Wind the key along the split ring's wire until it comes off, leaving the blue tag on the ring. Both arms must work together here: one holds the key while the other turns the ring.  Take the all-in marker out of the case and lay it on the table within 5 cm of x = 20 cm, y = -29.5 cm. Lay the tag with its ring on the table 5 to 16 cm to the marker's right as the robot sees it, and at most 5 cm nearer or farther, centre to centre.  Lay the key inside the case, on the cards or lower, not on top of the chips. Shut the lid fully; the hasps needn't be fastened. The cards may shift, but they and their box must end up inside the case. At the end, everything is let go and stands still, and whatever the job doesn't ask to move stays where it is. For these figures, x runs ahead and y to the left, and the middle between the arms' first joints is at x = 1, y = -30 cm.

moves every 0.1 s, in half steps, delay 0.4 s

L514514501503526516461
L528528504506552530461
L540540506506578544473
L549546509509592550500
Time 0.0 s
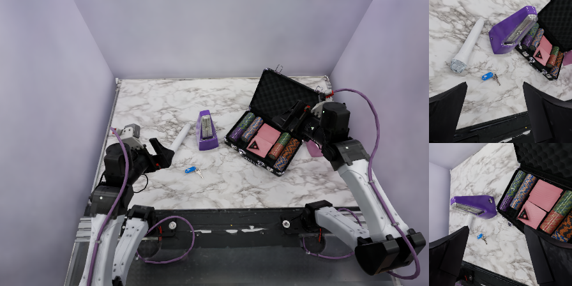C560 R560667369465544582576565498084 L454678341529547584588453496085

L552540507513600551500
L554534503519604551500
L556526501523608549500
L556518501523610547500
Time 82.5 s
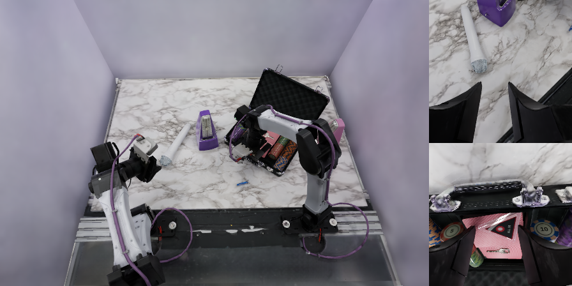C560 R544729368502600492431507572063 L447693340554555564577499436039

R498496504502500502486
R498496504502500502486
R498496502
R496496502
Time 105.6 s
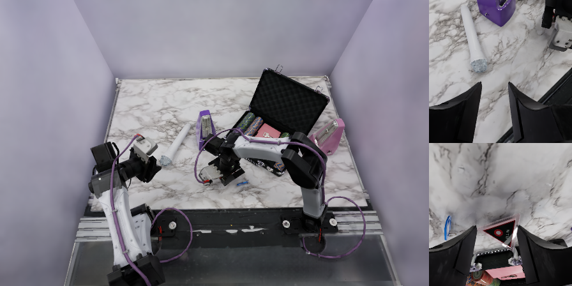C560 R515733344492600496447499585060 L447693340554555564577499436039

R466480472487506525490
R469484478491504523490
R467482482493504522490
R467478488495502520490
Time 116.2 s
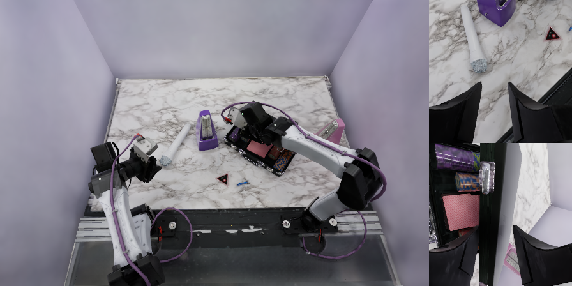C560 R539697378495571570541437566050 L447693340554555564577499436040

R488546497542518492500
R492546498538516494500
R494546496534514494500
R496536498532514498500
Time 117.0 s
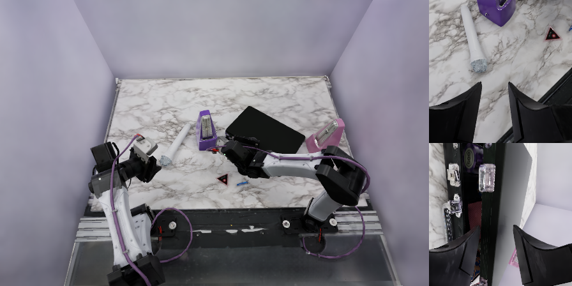C560 R532714369504553585529418550050 L447693340554555564577499436040

R504508498516512505500
R502504492514512505500
R495502482512510505500
R489502475510510505500
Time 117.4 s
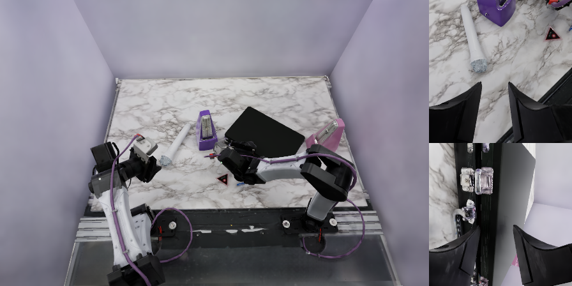C560 R531720369506548587528415545050 L447693340554555564577499436040

R480496463510510503500
R475492455508510500500
R478462457502512504500
R486436459494512508500
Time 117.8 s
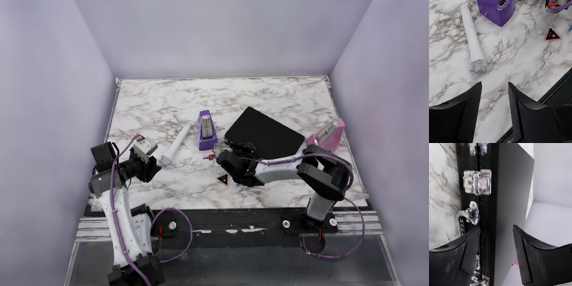C560 R529720367505546589529414542050 L447693340554555564577499436040

R505410474487514511500
R517386485483512515500
R521418489485510513500
R524462491488508505500
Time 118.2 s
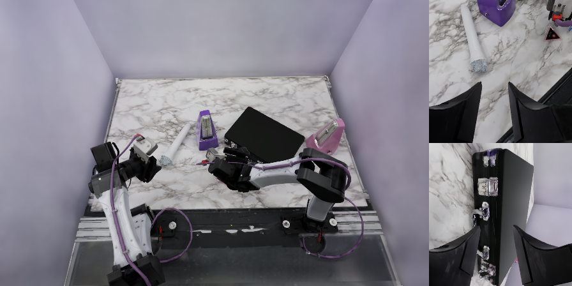C560 R522718361503546589531415543050 L447693340554555564577499436040

R526506491492506494500
R522522495494506492500
R514516499498506496500
R510514501500506498500
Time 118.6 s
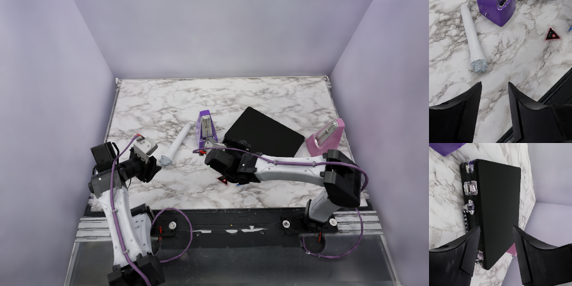C560 R520700359500551586540421546050 L447693340554555564577499436040

R508512502
R506512502
R506508502
R506506502
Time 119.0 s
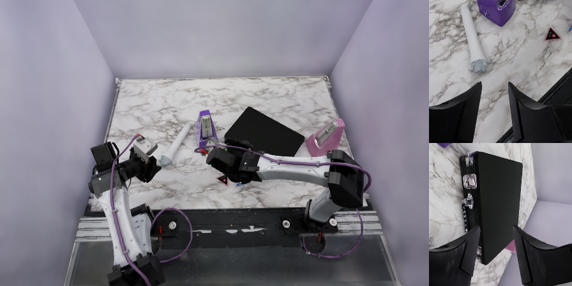C560 R522700358502554584539422549050 L447693340554555564577499436040

R506502500
R504502500
hold
hold
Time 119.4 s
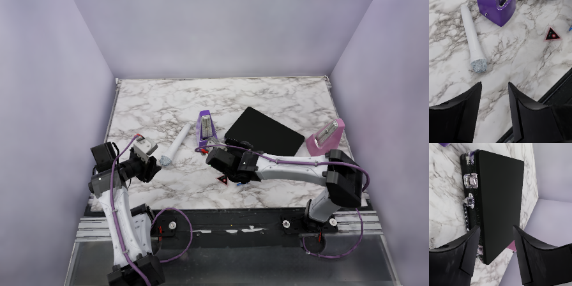C560 R522702358503554584540422549050 L447693340554555564577499436040

hold
hold
hold
hold
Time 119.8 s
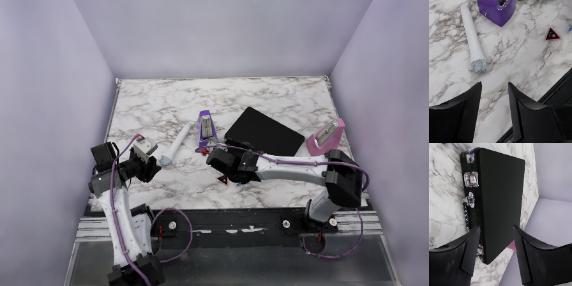C560 R523702358504554584539422549050 L447693340554555564577499436040

hold
hold
hold
hold
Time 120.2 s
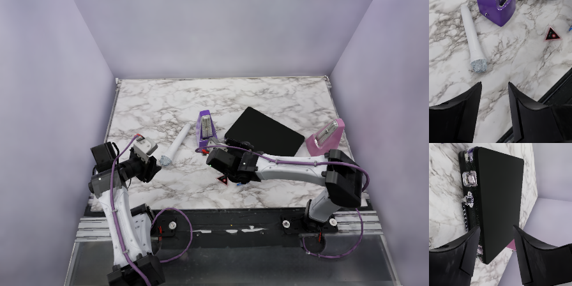C560 R523702358504554584539421548050 L447693340554555564577499436040

hold
hold
hold
hold
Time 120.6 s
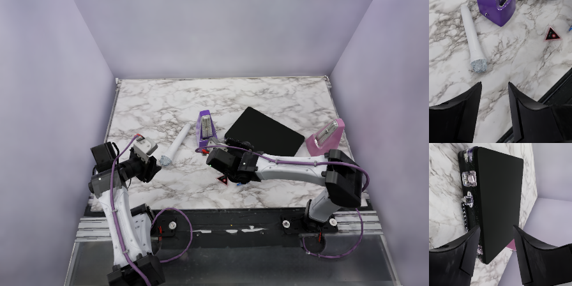C560 R523702358505553584539421548050 L447693340554555564577499436040

hold
hold
hold
hold
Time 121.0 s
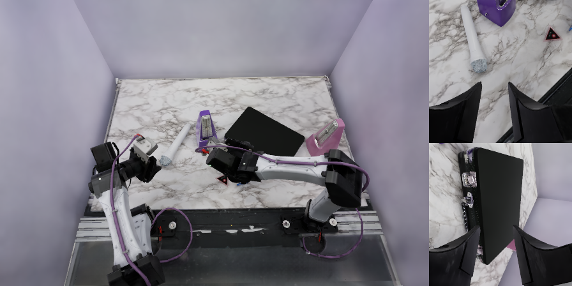C560 R523702358504553585539421548050 L447693340554555564577499436040

done
